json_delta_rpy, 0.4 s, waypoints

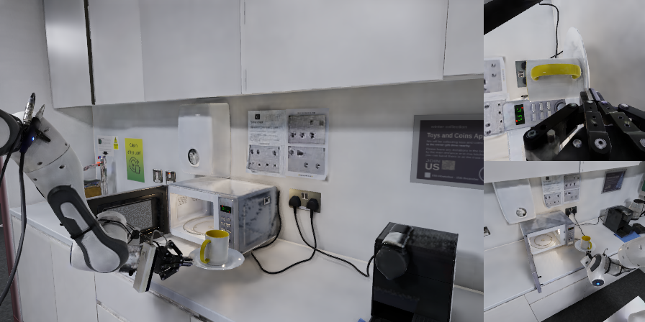R 573 -64 95, 85 -45 -28, -24 13 -96, 2. Camera -96 -770 551, 80 59 -13, 59 -81 -1

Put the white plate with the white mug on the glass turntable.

{"arm": {"position": {"x": 1.6, "y": 1.2, "z": 0.0}, "rotation": {"roll": -0.5, "pitch": -0.2, "yaw": 0.2}, "grip": 0.00}}
